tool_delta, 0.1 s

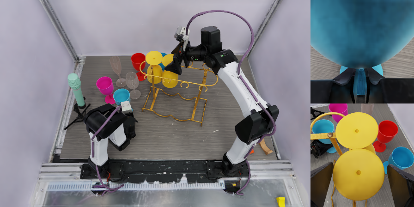R 52 616 569, -89 31 33, 33 -5 94, 87. L -187 925 492, -24 15 96, 97 1 24, 9. Camera 965, -2 87 50, 100 2 0

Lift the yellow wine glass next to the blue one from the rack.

R503498498501500500501 L500500500500500500492
